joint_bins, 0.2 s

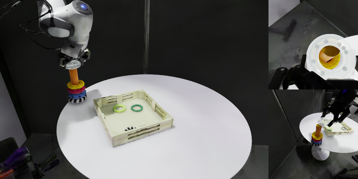R joints 21 13 4 -124 58 142 74, 529 329 211, 5 60 -80, 100 -7 1, 85. Camera 183 -484 522, 60 64 -47, 73 -68 0

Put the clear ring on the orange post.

129 129 129 129 128 129 130 180
